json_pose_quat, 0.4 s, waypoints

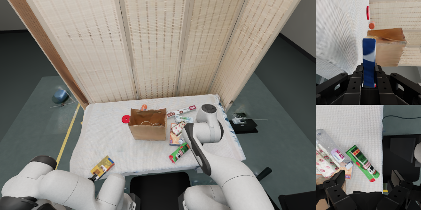R 323 -252 310, -3 -2 -100, -100 0 3, 85. L 173 459 56, 77 -63 -9, 6 -8 100, 16. Camera -55 0 1165, 62 -1 -79, -3 -100 -1
{"right": {"position": [0.323, -0.252, 0.310], "rotation": [0.016, 0.708, -0.706, -0.004], "gripper": 0.085}, "left": {"position": [0.173, 0.459, 0.056], "rotation": [0.605, 0.672, 0.308, 0.295], "gripper": 0.016}}

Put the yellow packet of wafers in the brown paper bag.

{"left": {"position": [0.208, 0.466, 0.110], "rotation": [0.461, 0.831, 0.143, 0.276], "gripper": 0.000}}
